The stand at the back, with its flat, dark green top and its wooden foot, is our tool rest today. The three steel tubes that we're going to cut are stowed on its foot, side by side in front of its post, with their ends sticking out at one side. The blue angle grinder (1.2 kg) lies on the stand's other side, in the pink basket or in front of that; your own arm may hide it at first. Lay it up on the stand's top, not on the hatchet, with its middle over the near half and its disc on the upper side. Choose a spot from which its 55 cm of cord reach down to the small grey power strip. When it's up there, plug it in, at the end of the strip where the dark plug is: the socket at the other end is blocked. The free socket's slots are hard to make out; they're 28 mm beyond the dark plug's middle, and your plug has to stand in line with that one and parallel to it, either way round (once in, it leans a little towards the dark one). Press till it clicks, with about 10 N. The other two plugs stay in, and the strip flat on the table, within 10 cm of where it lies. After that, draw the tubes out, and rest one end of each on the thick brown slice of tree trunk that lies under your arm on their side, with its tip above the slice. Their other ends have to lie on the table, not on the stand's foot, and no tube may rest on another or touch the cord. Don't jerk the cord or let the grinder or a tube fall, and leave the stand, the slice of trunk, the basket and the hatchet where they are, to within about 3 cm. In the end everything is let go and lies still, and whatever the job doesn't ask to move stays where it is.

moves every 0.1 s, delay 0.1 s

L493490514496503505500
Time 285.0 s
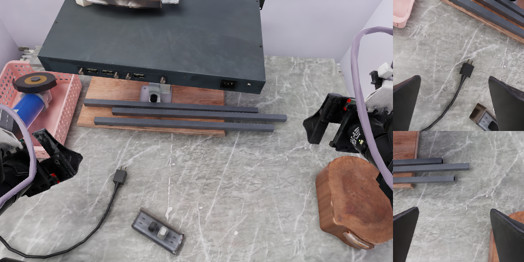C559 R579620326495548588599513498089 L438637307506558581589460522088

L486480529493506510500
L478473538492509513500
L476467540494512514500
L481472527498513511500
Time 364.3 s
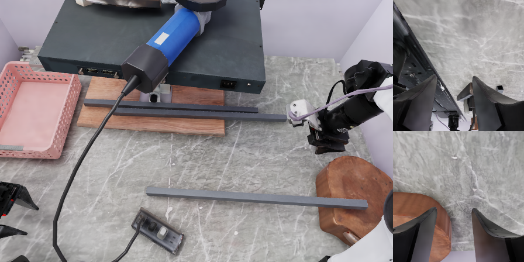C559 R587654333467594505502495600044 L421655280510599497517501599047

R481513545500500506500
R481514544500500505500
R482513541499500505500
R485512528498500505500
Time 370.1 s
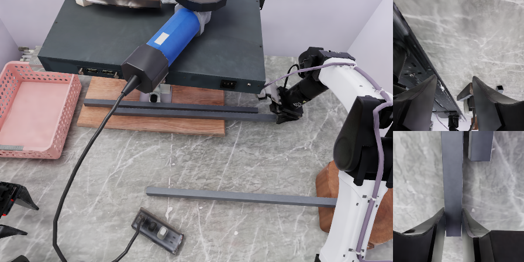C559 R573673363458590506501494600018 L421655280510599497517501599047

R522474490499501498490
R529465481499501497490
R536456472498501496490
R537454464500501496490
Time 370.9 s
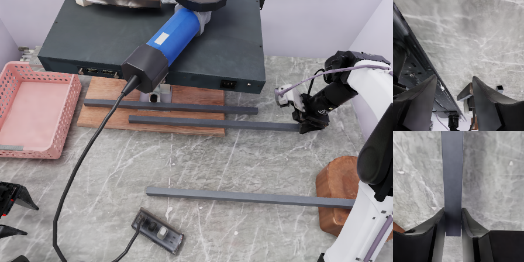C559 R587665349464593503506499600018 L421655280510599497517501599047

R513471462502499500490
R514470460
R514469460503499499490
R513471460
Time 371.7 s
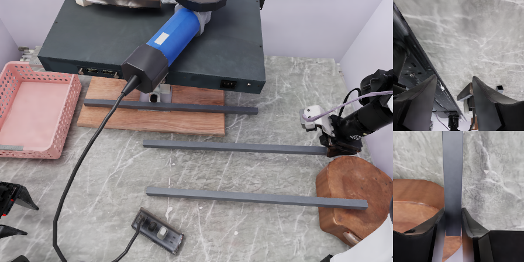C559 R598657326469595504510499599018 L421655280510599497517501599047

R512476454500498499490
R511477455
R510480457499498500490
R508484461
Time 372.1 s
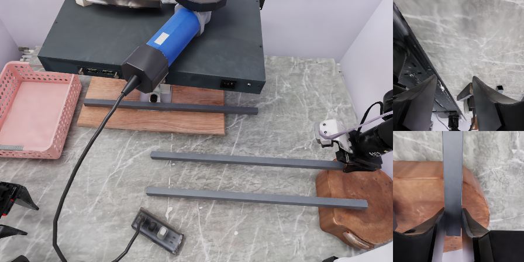C559 R603652314471596505513499599018 L421655280510599497517501599047

R505489465498497501490
R501490475498497501490
R498496484499496501490
R496501489499496501490
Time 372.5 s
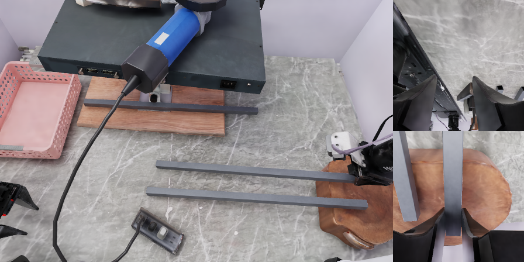C559 R606651307472596504514500599018 L421655280510599497517501599047

R497505490499496501490
R498503493501496500490
R500501497502496500490
R501501498502496499490
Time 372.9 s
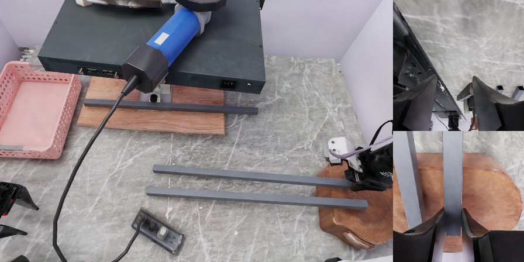C559 R605655304470596501514503599018 L421655280510599497517501599047

R501501499502496499490
R500502499502496499490
R500499499502497499490
R501498499502497499490
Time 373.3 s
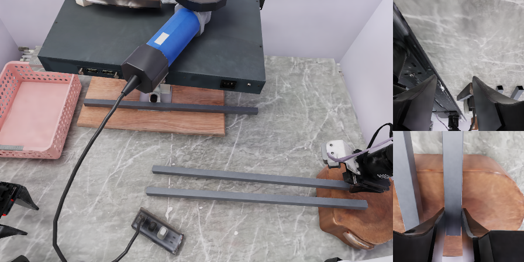C559 R605657304471596502514502599018 L421655280510599497517501599047

R501497499502497499490
R501497499501497499490
R501497499501497499490
R501497499501497500490
R501497499501497500490
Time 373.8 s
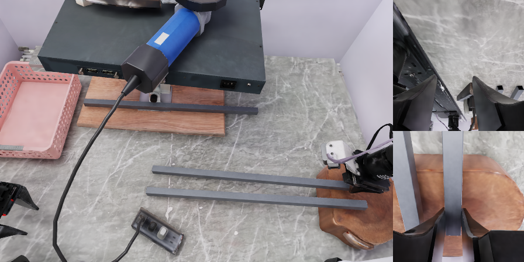C559 R605657304471596502513502599018 L421655280510599497517501599047

R501497499
R501498499
R501498499
R500498499
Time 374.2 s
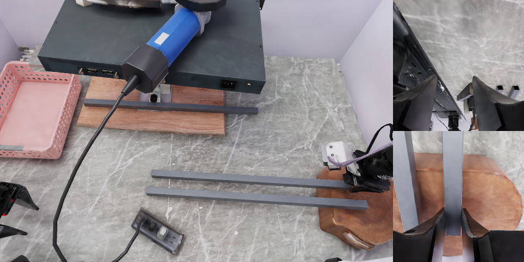C559 R605657304471596503510500599018 L421655280510599497517501599047

R500498499
R500498498
R500498499
R500498499
R499499499
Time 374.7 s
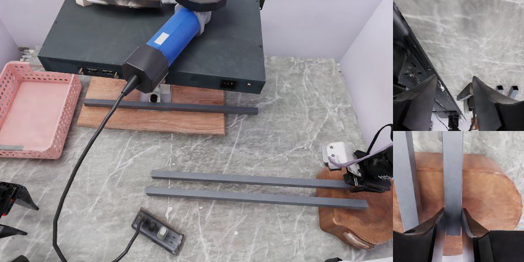C559 R605656304471596503510500599018 L421655280510599497517501599047

R500499499
R500499499
hold
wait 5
R499499502
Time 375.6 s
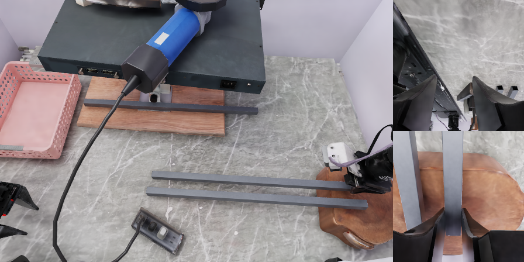C559 R605656303471596502511501599018 L421655280510599497517501599047

R499499502
R499499502
R499499502501500500522
R499499502501500500522
R499500502501500500521
R499501502
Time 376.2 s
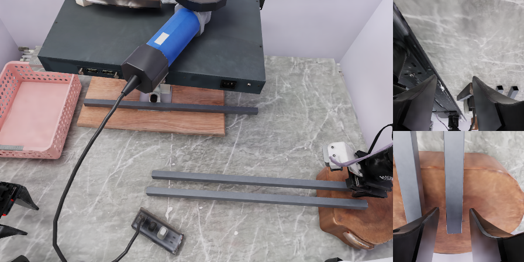C559 R605656303471596502511501599038 L421655280510599497517501599047

R499503501
R500503501
R500503501
R500503501
R499503501
R499503501
R500503501
R500502501
hold
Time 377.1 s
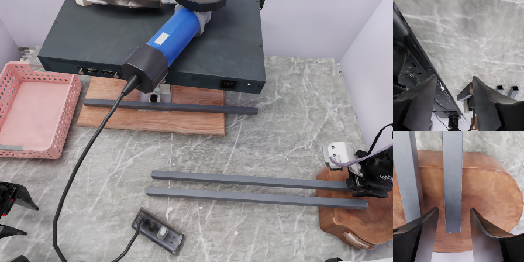C559 R605656304471596503511500599039 L421655280510599497517501599047

hold
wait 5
R496483504500500501505
R493466508500500501505
R484467519500499502500
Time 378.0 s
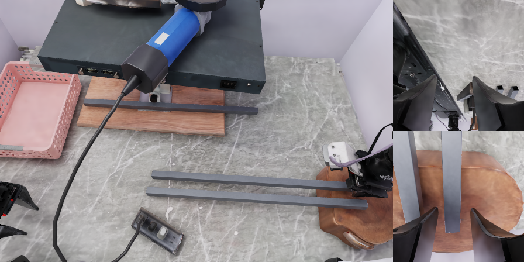C559 R605654304472596503511500599042 L421655280510599497517501599047

R475476527500499504500
R470492523498499506500
R470501524497500506500
R472502529499501505500
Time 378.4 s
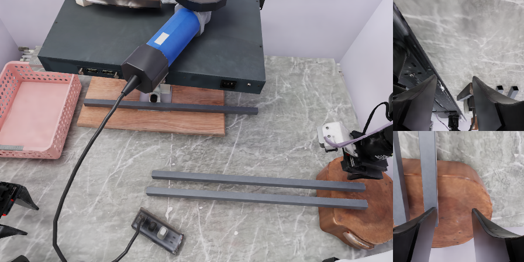C559 R599649313470595503507499600044 L421655280510599497517501599047

R471502536501501505500
R478501531502502504500
R479501533504502504500
R478501536504502503500
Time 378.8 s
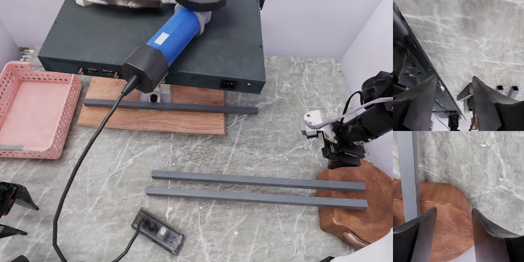C559 R591651320466594500506502600044 L421655280510599497517501599047

R473501542505500504500
R477501536504500503500
R477502535504501504500
R477501536504501504500
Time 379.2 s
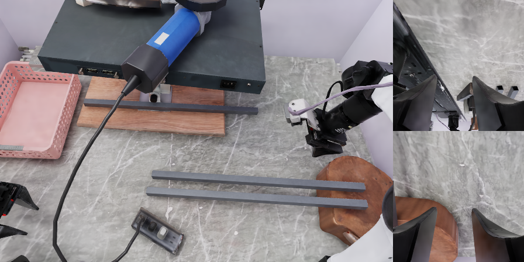C559 R584654330463593500504501600044 L421655280510599497517501599047

R472501543505500505500
R476501536505500504500
R475501535504500504500
R475501536504501504500
